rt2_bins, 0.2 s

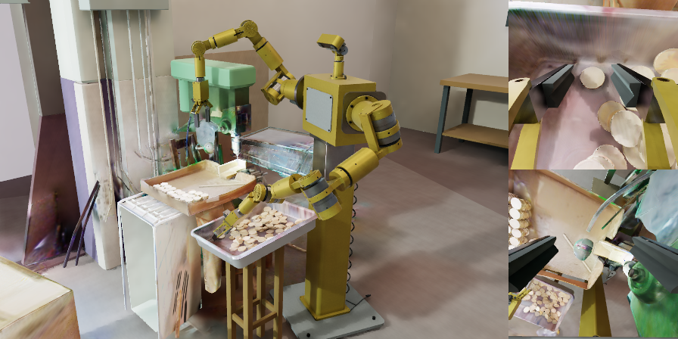R 441 -453 906, -1 -2 -100, -69 -72 2, 91. L 498 51 559, 23 -63 -74, -89 -45 10, 51. Camera 926 1687 1468, -31 -89 -34, -94 33 0

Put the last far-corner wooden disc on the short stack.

0 128 128 128 128 128 128 0 128 128 129 128 128 128 108
